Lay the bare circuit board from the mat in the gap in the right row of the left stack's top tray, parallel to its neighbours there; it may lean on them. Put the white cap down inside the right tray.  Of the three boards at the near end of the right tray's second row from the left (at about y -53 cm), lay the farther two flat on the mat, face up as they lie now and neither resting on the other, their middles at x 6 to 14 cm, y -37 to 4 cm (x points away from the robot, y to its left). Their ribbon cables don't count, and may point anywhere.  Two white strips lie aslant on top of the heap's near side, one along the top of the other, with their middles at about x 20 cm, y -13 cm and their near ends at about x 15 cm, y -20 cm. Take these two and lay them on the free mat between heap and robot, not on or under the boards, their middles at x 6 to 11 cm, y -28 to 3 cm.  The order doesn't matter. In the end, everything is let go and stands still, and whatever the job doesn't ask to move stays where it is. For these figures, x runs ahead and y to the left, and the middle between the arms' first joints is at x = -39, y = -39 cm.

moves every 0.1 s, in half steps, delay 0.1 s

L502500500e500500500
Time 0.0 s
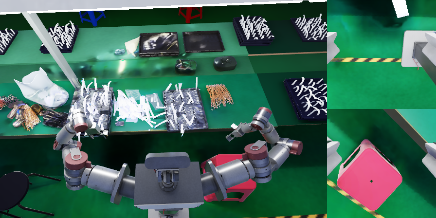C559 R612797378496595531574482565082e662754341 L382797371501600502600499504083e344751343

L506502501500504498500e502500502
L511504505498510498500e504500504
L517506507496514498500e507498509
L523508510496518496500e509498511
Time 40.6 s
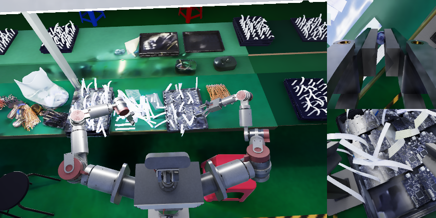C559 R555799423431572509531518593082e627765360 L431824413508599507564500423007e376718369

R429556514501484508500e443500515
R432560504500484504500e445496513
R436560498500486502500e449496511
R443556491500486502500e455496508
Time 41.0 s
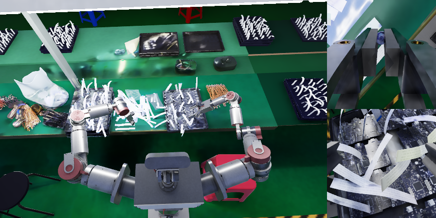C559 R541812426427569502520518596082e616764363 L431824413508599507564500423007e376718369

R451552486502486502500e460496506
R458544484502488500500e466496505
R468538483500490500500e474496504
R477526486500492500500e482496504
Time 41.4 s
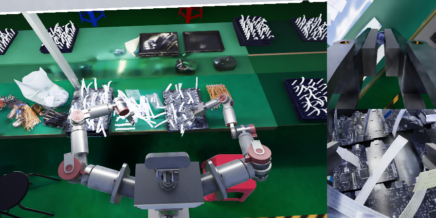C559 R532822423427568496510516598082e608764364 L431824413508599507564500423007e376718369

R485514491e488498501
R494504499e494500501
hold
hold
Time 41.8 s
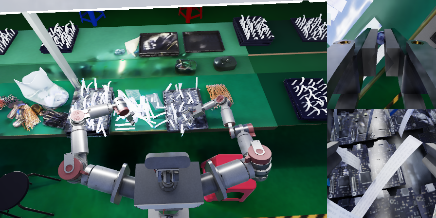C559 R530825422427568494508516598082e606763364 L431824413508599507564500423007e376718369

hold
hold
R498510500500500500473
R498520500500502498473
R498522500500502498481
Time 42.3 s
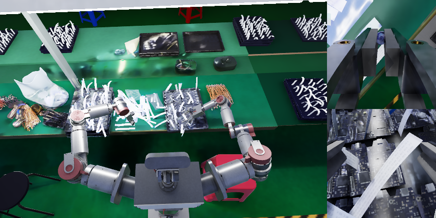C559 R529826422427568495508516598066e606763365 L431824413508599507564500423007e376718369

R498522502
R498524500
R498522500
R498514500
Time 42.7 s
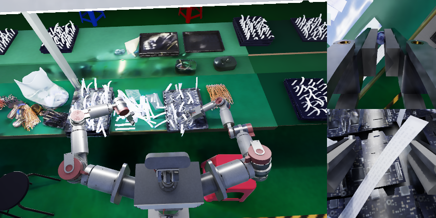C559 R529831422428569495508516598055e605763364 L431824413508599507564500423007e376718369

R500508500
R500504500500500502473
R500502500500500500473
R500500500500500500482
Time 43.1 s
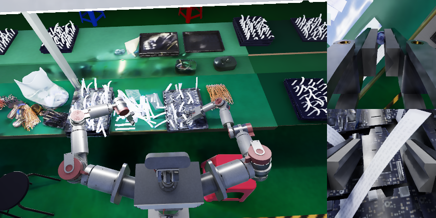C559 R529832423427568495508516598044e604763365 L431824413508599507564500423007e376718369

R500500500500500500488
R502500500500500500488
R500500500500500500488
R504498500
R508496501
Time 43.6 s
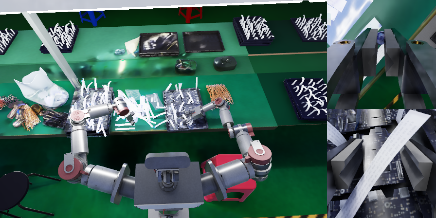C559 R529832423427568495508516598041e604763365 L431824413508599507564500423007e376718369

R506488499
R502480500
R500478500
R500478500
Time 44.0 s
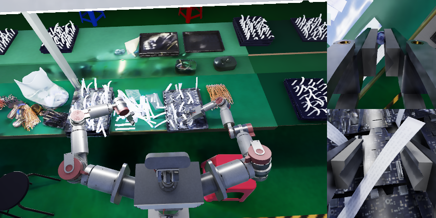C559 R529830423427569495508516598041e605763364 L431824413508599507564500423007e376718369

R500478500
R502478500
R502478500
R500478500
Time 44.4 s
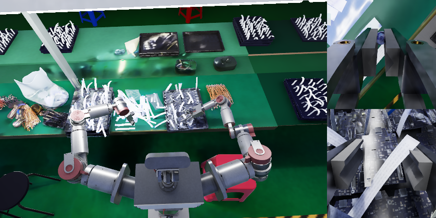C559 R529825422427569495508516598041e606763364 L431824413508599507564500423007e376718369

R500478502
R500480502
R500488500
R500496500
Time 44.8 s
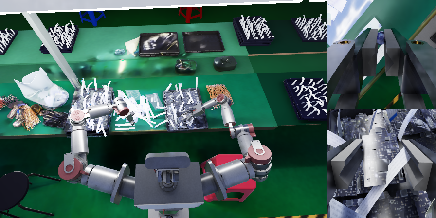C559 R529822422427569495508516598041e606763364 L431824413508599507564500423007e376718369

Re490500499
Re490498499
hold
hold
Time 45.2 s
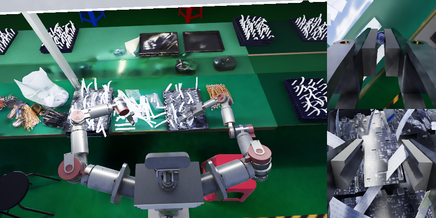C559 R530821423428569495509516598041e605763364 L431824413508599507564500423007e376718369

hold
hold
hold
hold
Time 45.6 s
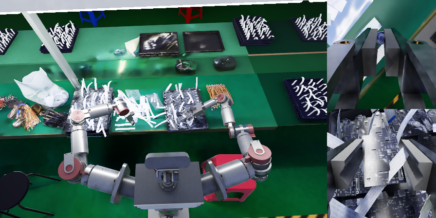C559 R530821423427569495509516598041e605763364 L431824413508599507564500423007e376718369

hold
hold
R486494501500500498490e492500501
R454476506504504496490e474500498
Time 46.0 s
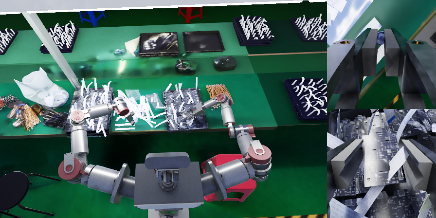C559 R529821423428569495509516598041e604763364 L431824413508599507564500423007e376718369

R416452508507508493490e453504492
R396436503510510495490e443504491
R402432501512510499490e447502491
R430448498508506501490e463502491
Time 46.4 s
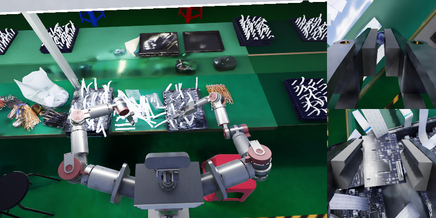C559 R513811424430572503517512598041e597763363 L431824413508599507564500423007e376718369

R470478497e484500497
R494496499
hold
hold
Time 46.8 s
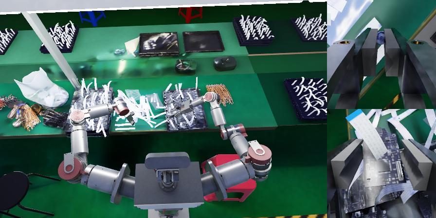C559 R507806423430571506518510598041e592764362 L431824413508599507564500423007e376718369

hold
R488506503502502500490e493504495
R461526510504506502490e481512486
R431548510507508505490e463520473
R412562504509510505490e455524464
R409562496509510505490e454524462
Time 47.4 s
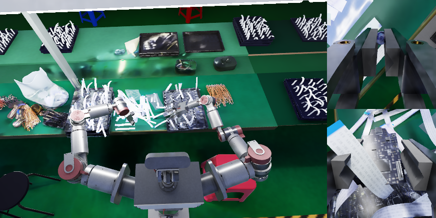C559 R497812427429569513523505597041e588766359 L431824413508599507564500423007e376718369

R423554489508508503490e459520464
R451534488504504502490e472512476
R479514492e487504491
R496502498
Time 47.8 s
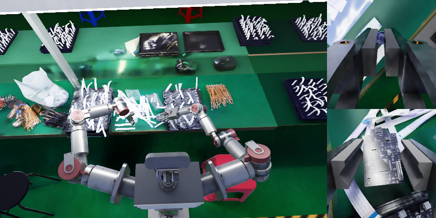C559 R484821425428567520528501596041e581769353 L431824413508599507564500423007e376718369

hold
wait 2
R500510500
R498518500
R498522498
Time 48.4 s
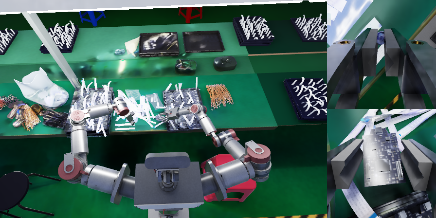C559 R484823426429567520528501596041e580769353 L431824413508599507564500423007e376718369

R500520498502500502490
R500522498
R500524498
R498522498
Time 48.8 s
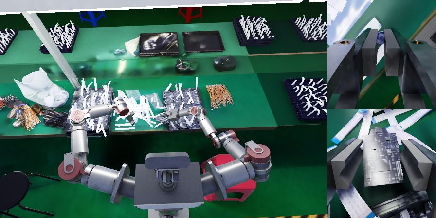C559 R484828426428566521528500596041e580770352 L431824413508599507564500423007e376718369

R498522498
R500520498
R500520498
R500518500
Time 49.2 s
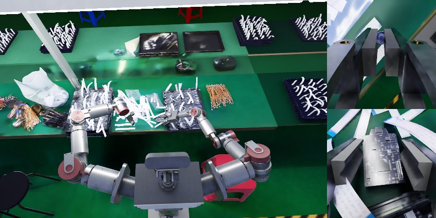C559 R484832426428566521527500596041e580770352 L431824413508599507564500423007e376718369

R500514500
R500506500500502502514
R500502500500500502509
R500502498500500500506
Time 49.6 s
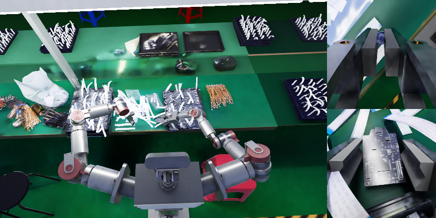C559 R484834425427566521528500596046e580771351 L431824413508599507564500423007e376718369

hold
hold
hold
R500492500
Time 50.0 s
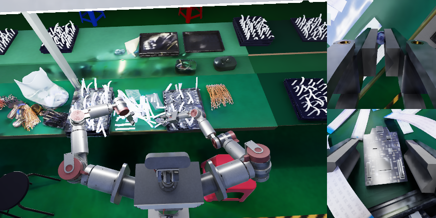C559 R484834425427565521528501596049e580771351 L431824413508599507564500423007e376718369

R500482500
R500478500500500500506
R500478500500500500506
R500478500
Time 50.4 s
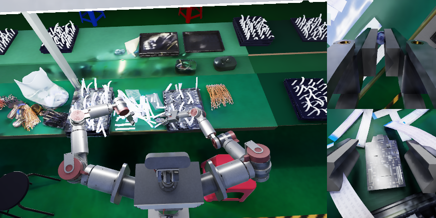C559 R483830425427565521529501596052e580771351 L431824413508599507564500423007e376718369

R502480502
R502480502
R500478500
R500480500
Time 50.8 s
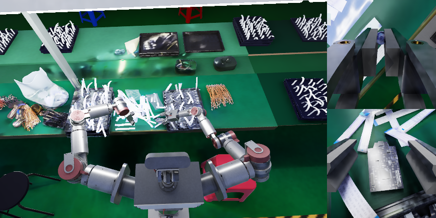C559 R483826425427565521529501596054e580771351 L431824413508599507564500423007e376718369

R500480500
R500488502
R500496502
hold
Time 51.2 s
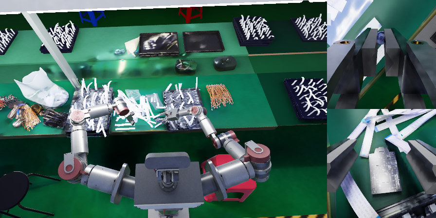C559 R483823425427565521528501596054e581771352 L431824413508599507564500423007e376718369

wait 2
R522484502498498500500e515502507
R566450496492496501500e548504518
R601432485490494499500e573504526
R591450482493494495500e564504520
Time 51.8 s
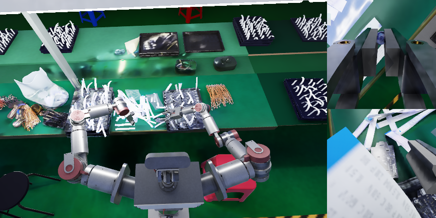C559 R492816424427566517526505596054e586771354 L431824413508599507564500423007e376718369

R545482492e531500509
R512496501
hold
hold
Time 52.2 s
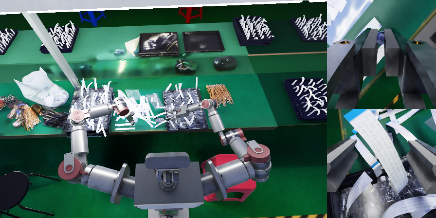C559 R500812422428568514524506597054e594771356 L431824413508599507564500423007e376718369

hold
R518512496498498500500e512502501
R563536488494492499500e543504504
R615558480488488497500e575506507
R643560477486488497500e591504506
R639548479488490499500e589500502
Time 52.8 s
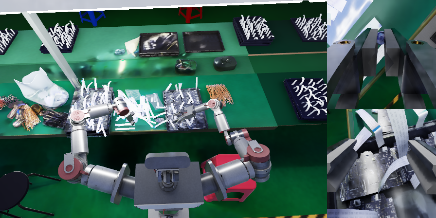C559 R515819418428569505517511598054e602772357 L431824413508599507564500423007e376718369

R595526487492494501500e560498501
R542510496e526498500
R510502501
hold
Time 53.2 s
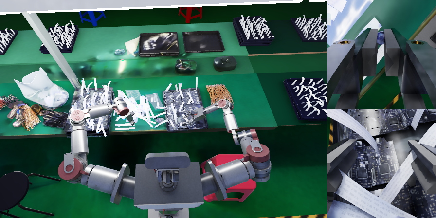C559 R532824416428569499513516598054e613772357 L431824413508599507564500423007e376718369

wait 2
R498510498
R498518498500502500500
R496520498
R498522498500502500500
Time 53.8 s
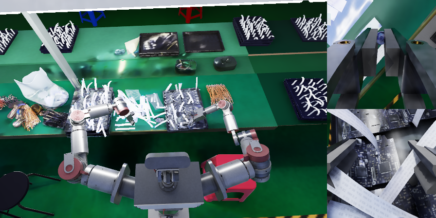C559 R531826416428569499513516598054e613772356 L431824413508599507564500423007e376718369

R498522500
R498522498
R498520498
R500518498
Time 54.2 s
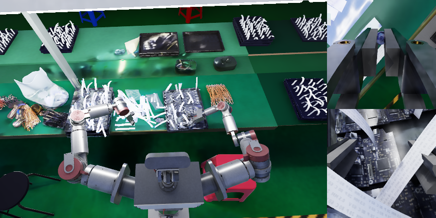C559 R531831416428569499514515598054e613774355 L431824413508599507564500423007e376718369

R500512500
R500508500
R500504500500500500474
R500502500500500500474
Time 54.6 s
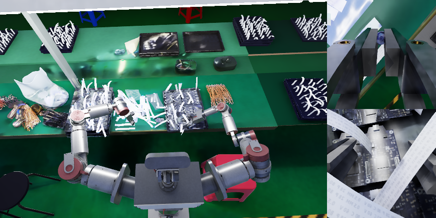C559 R531832416427568499514516598050e612774355 L431824413508599507564500423007e376718369

R500500498500500500482
R500500500500500500488
R500502500500500500488
R500502500500500500488
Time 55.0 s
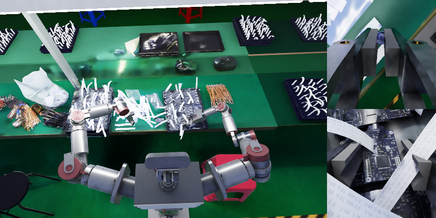C559 R530832416427568499514516598040e612774355 L431824413508599507564500423007e376718369

R504500500
R508496499
R506488499
R502482500
R500476502
R500476502
